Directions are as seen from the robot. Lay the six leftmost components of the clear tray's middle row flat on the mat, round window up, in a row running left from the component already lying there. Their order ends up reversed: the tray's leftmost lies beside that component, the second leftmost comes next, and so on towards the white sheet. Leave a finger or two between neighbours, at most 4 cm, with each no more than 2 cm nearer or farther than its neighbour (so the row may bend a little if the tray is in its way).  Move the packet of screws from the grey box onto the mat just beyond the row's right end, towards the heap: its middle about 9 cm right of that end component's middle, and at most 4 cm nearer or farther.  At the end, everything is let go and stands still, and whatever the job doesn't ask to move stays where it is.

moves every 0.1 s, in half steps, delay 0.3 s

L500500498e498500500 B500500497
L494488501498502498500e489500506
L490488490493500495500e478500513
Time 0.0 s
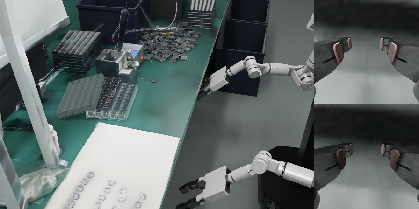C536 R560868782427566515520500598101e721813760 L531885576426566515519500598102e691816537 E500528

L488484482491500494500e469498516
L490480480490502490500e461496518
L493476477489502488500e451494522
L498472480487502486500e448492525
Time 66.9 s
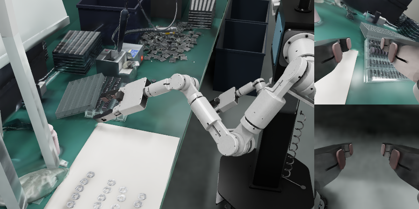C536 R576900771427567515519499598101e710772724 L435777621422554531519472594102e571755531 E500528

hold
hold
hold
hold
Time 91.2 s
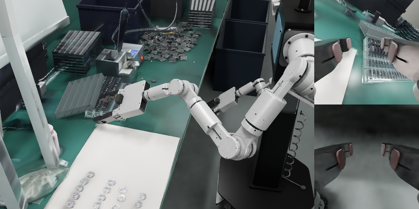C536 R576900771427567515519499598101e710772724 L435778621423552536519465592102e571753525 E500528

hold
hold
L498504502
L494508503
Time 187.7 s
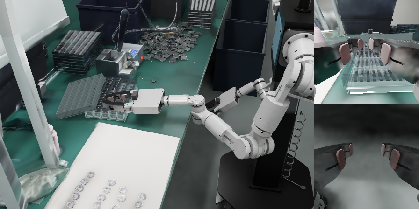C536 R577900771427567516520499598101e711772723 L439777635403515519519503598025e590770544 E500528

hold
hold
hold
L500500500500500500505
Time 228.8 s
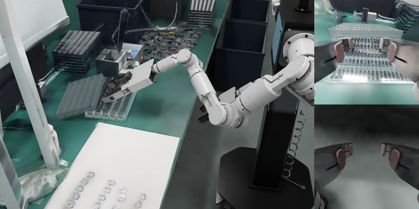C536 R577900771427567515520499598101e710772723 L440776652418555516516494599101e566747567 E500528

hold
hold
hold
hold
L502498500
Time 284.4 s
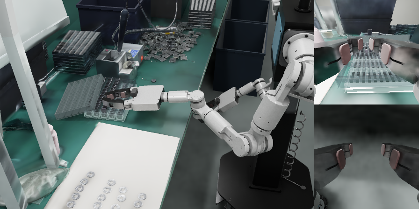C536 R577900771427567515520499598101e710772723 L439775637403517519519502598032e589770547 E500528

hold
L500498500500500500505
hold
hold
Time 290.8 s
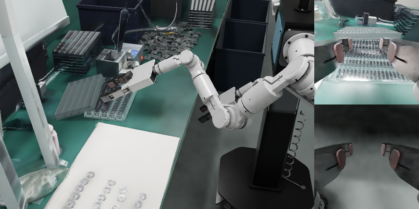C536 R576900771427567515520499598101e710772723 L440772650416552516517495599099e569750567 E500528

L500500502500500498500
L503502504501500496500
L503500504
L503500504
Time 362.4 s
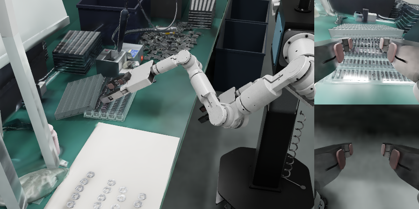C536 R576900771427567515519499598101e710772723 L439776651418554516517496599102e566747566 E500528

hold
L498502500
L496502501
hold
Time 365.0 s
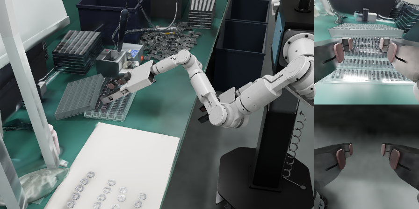C536 R576900771427567515519499598101e710772723 L439776651418555516516496599102e566746566 E500528

L498484478498500511472
L497488474499502515500
L499492476500502512500
L501492475500502510500
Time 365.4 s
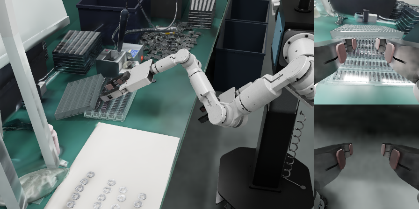C536 R576900771427567515520499598101e710772723 L438774649416553515515497599069e566747565 E500528

L500492482498502509500
L501498484498500513483e534538487
L503500483500502518483e549552482
L509510482499502516500
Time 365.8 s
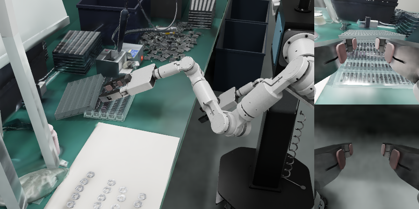C536 R577900771427567515520499598101e710772723 L437772644412546516517498599072e569753558 E500528

L507510482499500515500
L504506489500500508500
L504506491500502508484e531526494
L504502489500502512482e539530492
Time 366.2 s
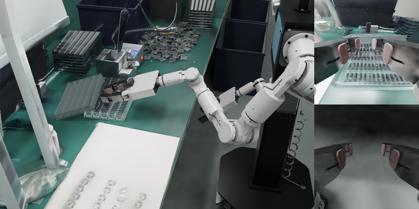C536 R577900771427567515520499598101e710772723 L438771641407533517518500598055e577761554 E500528

L506510487500500510500
L504506487498500511500
L502502489498500511505
L502504489500500508500
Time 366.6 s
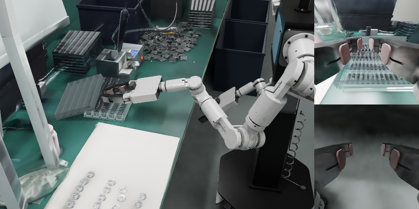C536 R577900771427567515520499598101e710772723 L439771640405525518519501598036e582766550 E500528

L503504493499502506500e526516495
L501504494499500504495e523514504
L499508494
L500504500
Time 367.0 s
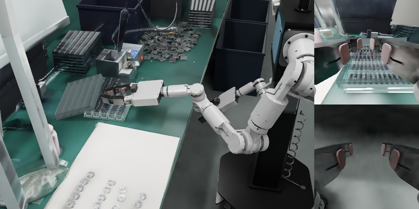C536 R577900771427567515520499598101e710772723 L439771638404519519520502598035e585767548 E500528

L500504498498500500505
L500504498
L500504498
L500504500
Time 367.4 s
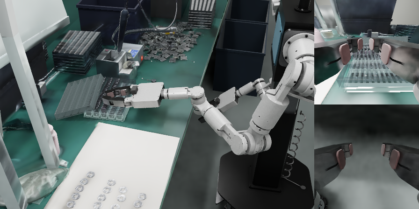C536 R576900771427567515520499598101e710772723 L439773637404519518519502598033e587769548 E500528

L500504500500502502500
L498502498500502502506
L497504496498500502505e509504504
L500504498e510506508
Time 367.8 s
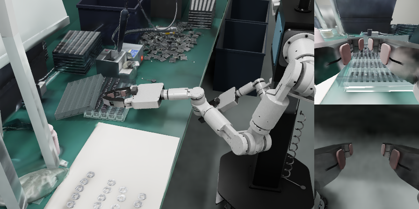C536 R577900771427567515520499598101e710772723 L439774638404518519520502598030e588769548 E500528

L500506498
hold
hold
L500496500500500500505
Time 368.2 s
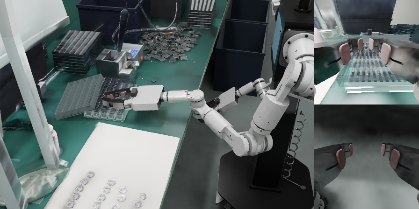C536 R577900771427567515520499598101e710772723 L439775637403518519519503598025e589770547 E500528

hold
hold
hold
L500500500500500500506
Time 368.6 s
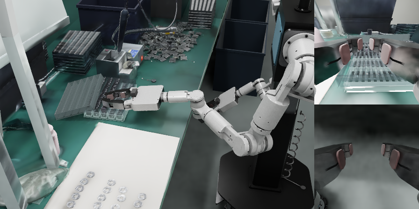C536 R577900771427567515520499598101e710772723 L439775637403518519519503598028e589770547 E500528

L500500500500500500505
hold
hold
hold
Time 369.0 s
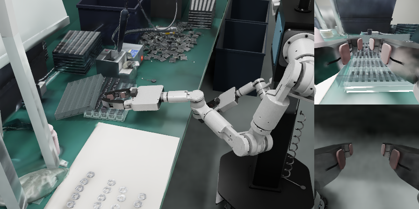C536 R577900771427567515520499598101e710772723 L439775637403518519519503598030e589770547 E500528

L500500500500500500505
hold
hold
hold
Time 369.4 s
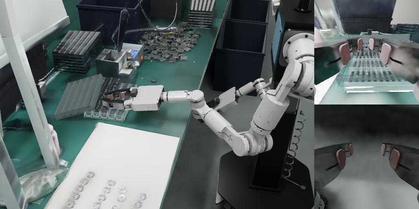C536 R577900771427567515520499598101e710772723 L439775637403518519519503598033e589770547 E500528

hold
L502500500500500500506
hold
hold
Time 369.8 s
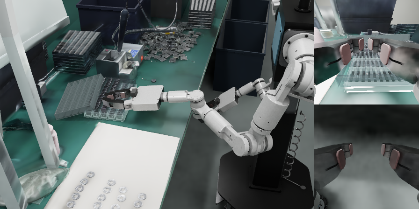C536 R577900771427567515520499598101e710772723 L439775637403518519519503598032e589770547 E500528

hold
hold
L500500500500500500505
L500500500500500500505
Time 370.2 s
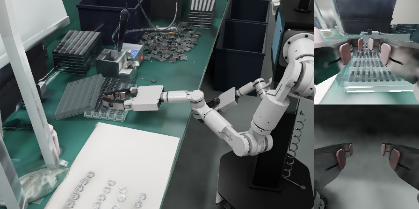C536 R577900771427567515520499598101e710772723 L439775637403518519519503598024e589770547 E500528

hold
hold
hold
L500500500500500500505
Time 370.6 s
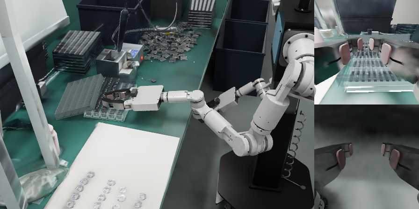C536 R577900771427567515520499598101e710772723 L439776637403518519519503598027e589770547 E500528

L500500500500500500505
hold
hold
hold
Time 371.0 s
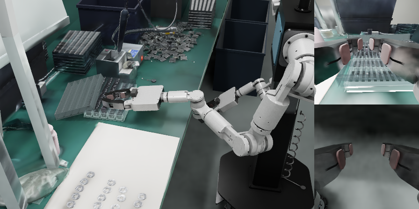C536 R577900771427567515520499598101e710772723 L439776637403518519519503598033e589770547 E500528

hold
L500500500500500500505
hold
hold
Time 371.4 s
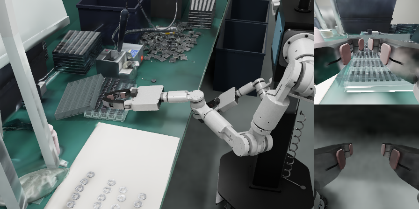C536 R577900771427567515520499598101e710772723 L439776637403518519519503598033e589770547 E500528

hold
L500498500500500500505
L500498500500500500505
hold
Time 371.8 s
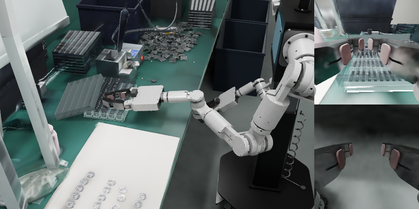C536 R577900771427567515520499598101e710772723 L439776637403518519519503598027e589770547 E500528

hold
hold
L500500500500500500505
L500500500500500500505
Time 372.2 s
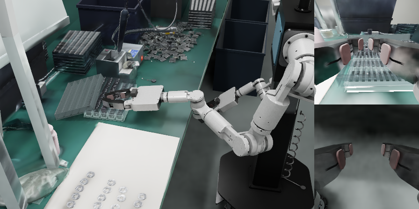C536 R577900771427567515520499598101e710772723 L439776637403518519519503598025e589770547 E500528

hold
hold
hold
L500500500500500500505
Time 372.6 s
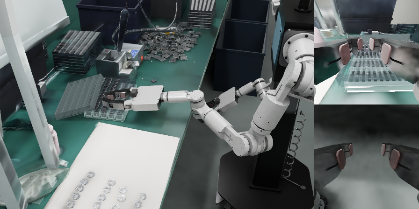C536 R577900771427567515520499598101e710772723 L439776637403518519519503598029e589770547 E500528

L500500500500500500505
hold
hold
hold
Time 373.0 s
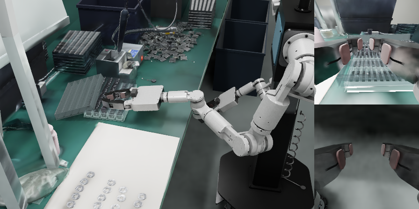C536 R577900771427567515520499598101e710772723 L439776637403518518519503598033e589770547 E500528

hold
L500500500500500500506
hold
L500500502
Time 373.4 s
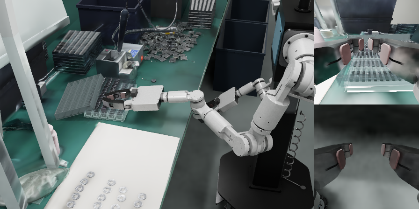C536 R577900771427567515520499598101e710772723 L439776637403518518519503598033e589770547 E500528

L501502504
L501502504
L500502502
L500504500
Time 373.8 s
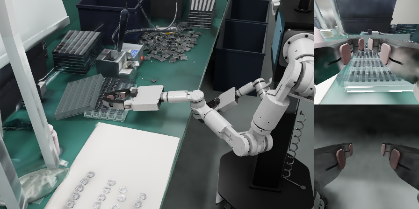C536 R577900771427567515520499598101e710772723 L439775637403518519519503598027e589770548 E500528

L498504502
L498506500
L498504500
L498504500
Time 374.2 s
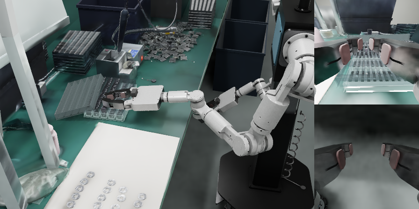C536 R577900771427567515520499598101e710772723 L439776637403518519519503598026e589770548 E500528

L500504500
L500506502
L498504500
L500502500
